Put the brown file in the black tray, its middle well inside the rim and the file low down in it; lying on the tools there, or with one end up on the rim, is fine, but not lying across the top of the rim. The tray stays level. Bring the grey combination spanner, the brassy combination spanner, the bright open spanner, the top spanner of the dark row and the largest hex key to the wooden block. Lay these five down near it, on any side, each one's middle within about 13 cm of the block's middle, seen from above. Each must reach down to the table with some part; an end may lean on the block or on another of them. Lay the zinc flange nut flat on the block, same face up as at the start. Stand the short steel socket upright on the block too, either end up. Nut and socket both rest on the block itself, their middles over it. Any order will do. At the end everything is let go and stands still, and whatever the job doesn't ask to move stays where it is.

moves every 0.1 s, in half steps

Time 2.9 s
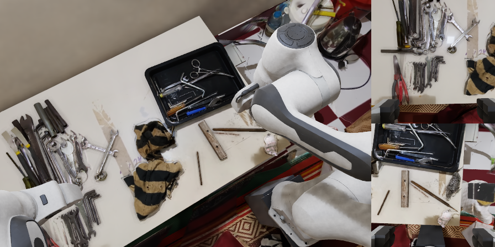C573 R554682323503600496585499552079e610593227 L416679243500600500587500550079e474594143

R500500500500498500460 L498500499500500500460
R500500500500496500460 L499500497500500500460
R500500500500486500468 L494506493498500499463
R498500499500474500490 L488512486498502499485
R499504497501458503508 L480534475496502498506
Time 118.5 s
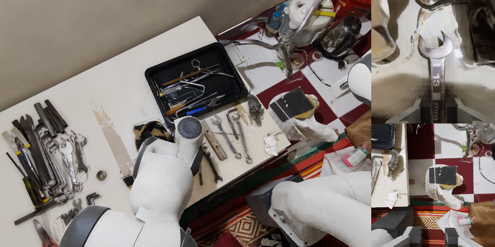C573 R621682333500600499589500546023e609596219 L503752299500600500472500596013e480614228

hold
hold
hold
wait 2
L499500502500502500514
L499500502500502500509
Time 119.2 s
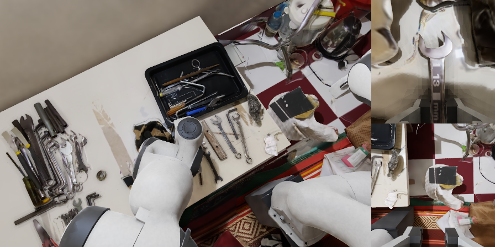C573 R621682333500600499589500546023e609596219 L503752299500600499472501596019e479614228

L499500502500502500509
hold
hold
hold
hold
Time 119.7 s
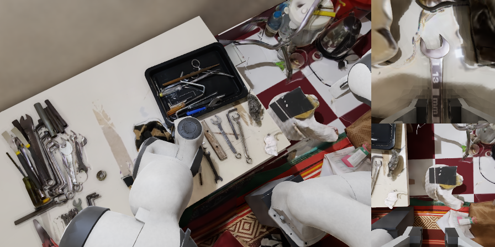C573 R621682333500600499589500546023e609596219 L503752299500600499472501596020e479614228

hold
L500494500
L500488500
L500456500
L500424500
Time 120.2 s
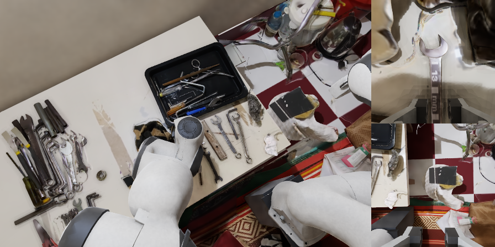C573 R621682333500600499589500546023e609596219 L503750299501600500473501596020e479612227

L494388498
L488362493501504503500
L466370484501514503500
L444388473501524503500
L412430461501540503531
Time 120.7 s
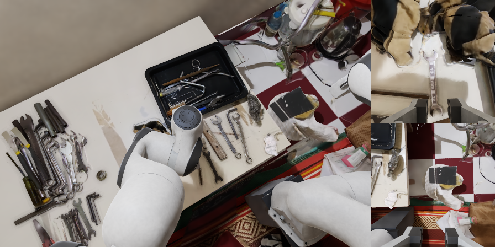C573 R621682333500600499589500546023e609596219 L500729300501600500480500598026e473602216

L387464453499552502531
L365488449498562504518
L357498447499568502500
L359498448502570501500
L365496451504572500500
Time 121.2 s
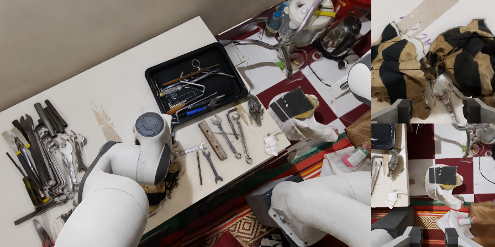C573 R621682333500600499589500546023e609596219 L476727291501600497520502598050e464596209

L368494452506574500500
L370492453506574500500
L368492454506574502500
L367492456506574502500
L365494455506574502500
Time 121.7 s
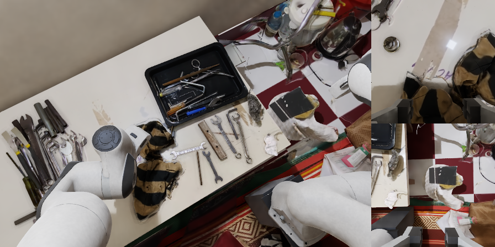C573 R621682333500600499589500546023e609596219 L451726283500600498562501579050e456593203

L367494456504574500500
L370500457504570500500
L373506461504568502500
L394530469506558502500
L413552475506548502500
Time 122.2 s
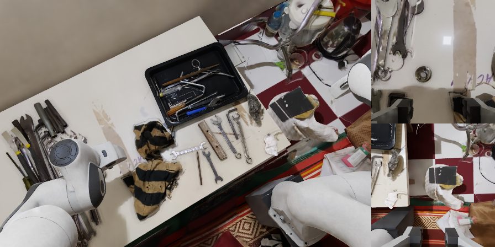C573 R621682333500600499589500546023e609596219 L428727275500600499589500546050e450592201

L445574486504532502500
L467590497502520501500
L484580507502510501500
L493564512
L495540517
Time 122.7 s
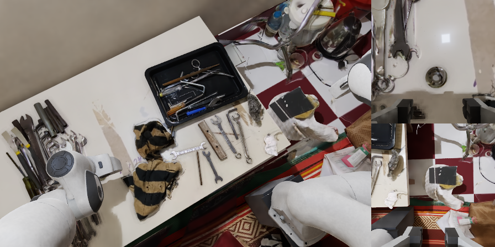C573 R621682333500600499589500546023e609596219 L423738271500600499594500535050e447596208

L493522521
L491512522
L492508520
L492510520
L493510517
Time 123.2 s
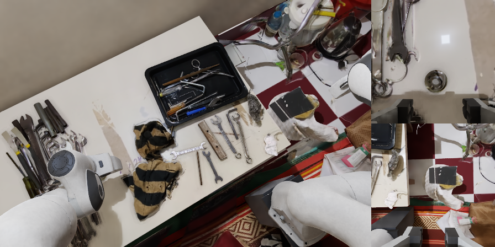C573 R621682333500600499589500546023e609596219 L422739273500600500594500535050e446597210

L495510511
L498508506
L499504502
hold
hold
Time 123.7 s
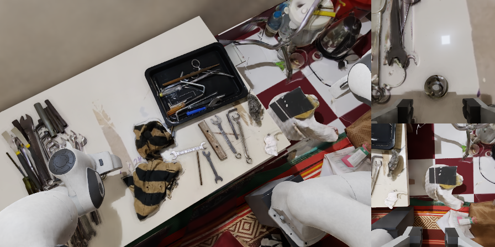C573 R621682333500600499589500546023e609596219 L422741274500600500594500535050e446598213

L501496498
L501496498
L501496498
L501496498
L501496498
L501496498
L501496498
L501496498
L501496498
L501496498
L501496498
L502498496
L502498496
L502500496
L502500494
L500506496
L499512497
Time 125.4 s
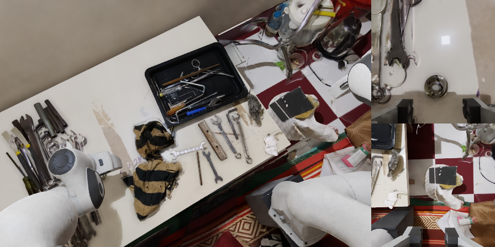C573 R621682333500600498589500546023e609596219 L422741274500600500594500535050e446598212

L498514499
L494518504
L493522506
L492526510
L494532510
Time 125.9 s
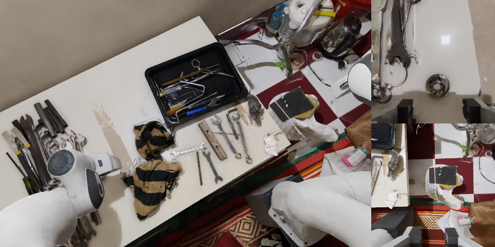C573 R621682333500600498589500546023e609596219 L421741273500600500594500535050e445598213

L495536511
L495536513
L495536513
L494536515
L496534516
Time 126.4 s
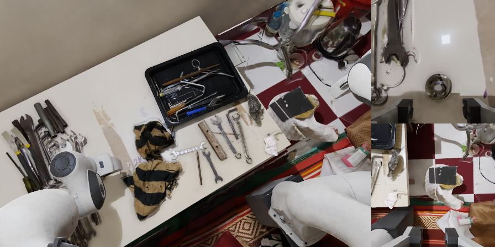C573 R621682333500600498589500546023e609596219 L421745273500600500594500535050e445600215

L495536517
L495536517
L495534517
L495536517
L496538516
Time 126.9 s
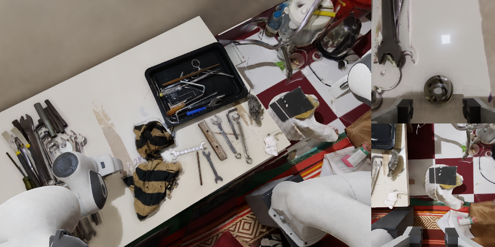C573 R621682333500600499589500546023e609596219 L422747273500600500594500535050e444602218

L496536516
L494534515
L494534515
L493530517
L495528517
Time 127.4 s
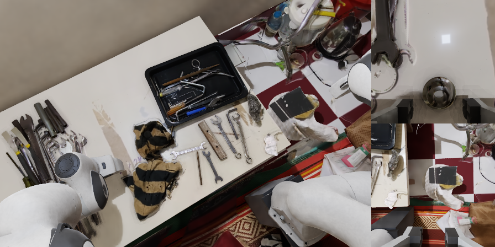C573 R621682333500600499589500546023e609596219 L422750273500600500594500535050e443603220

L496524516
L496522516
L496520516
L496520516
L495518513
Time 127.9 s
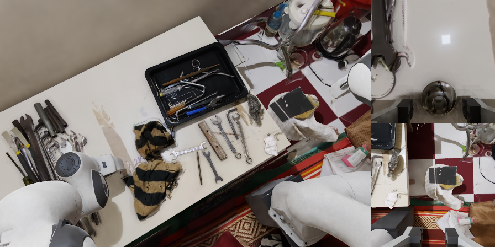C573 R621682333500600499589500546023e609596219 L421752274500600500594500535050e443605221

L496514509
L498508506
hold
hold
L501494498
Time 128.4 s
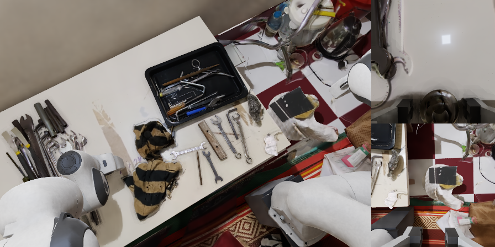C573 R621682333500600499589500546023e609596219 L421754275500600500594500535050e442606223

L502494496
L502494496
L502496496
L502496496
L502494496
L502496496
L502496496
L502496496
L502496496
L502496496
L502496496
L502498496
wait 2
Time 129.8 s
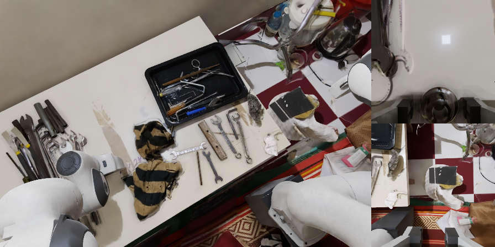C573 R621682333500600499589500546023e609596219 L421753275500600500594500535050e442606223

hold
hold
hold
L499502502
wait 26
L500500500500500500495
L500500500500500500495
L500500500500500500495
L500500500500500500495
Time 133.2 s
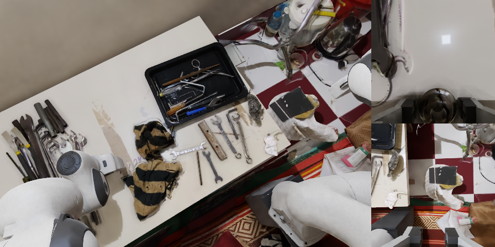C573 R621682333500600498589500546023e609596219 L421753275500600500594500535041e442606223

L500500500500500500495
L500500500500500500495
L500500500500500500495
L500500500500500500495
L500500500500500500508
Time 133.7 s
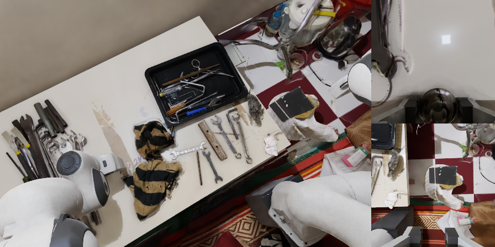C573 R621682333500600498589500546023e609596219 L421753275500600500594500535038e442606223

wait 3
L500494500
L500488500
L500456500
L500424500
L504380500
